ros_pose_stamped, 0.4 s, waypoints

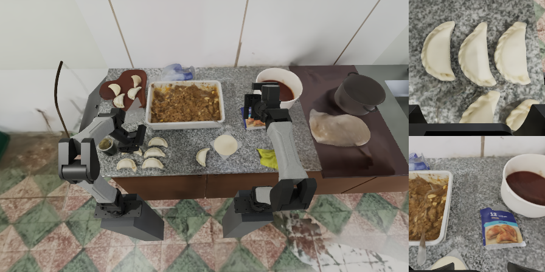R 339 -296 234, 75 3 -66, 2 -100 -2, 73. L 281 274 44, -2 -37 -93, -99 11 -3, 43. Camera -199 -46 992, 49 -3 -87, -4 -100 2
right_pose: {position: {x: 0.3388, y: -0.2962, z: 0.2345}, orientation: {x: -0.910, y: -0.004, z: -0.413, w: 0.013}}
right_gripper: {position: 0.0732}
left_pose: {position: {x: 0.2806, y: 0.2741, z: 0.0441}, orientation: {x: 0.654, y: -0.733, z: 0.136, w: 0.131}}
left_gripper: {position: 0.0434}

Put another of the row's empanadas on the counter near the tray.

right_pose: {position: {x: 0.3388, y: -0.2962, z: 0.2344}, orientation: {x: -0.911, y: -0.004, z: -0.413, w: 0.013}}
left_pose: {position: {x: 0.2724, y: 0.2743, z: 0.0522}, orientation: {x: 0.656, y: -0.730, z: 0.123, w: 0.144}}
left_gripper: {position: 0.0412}
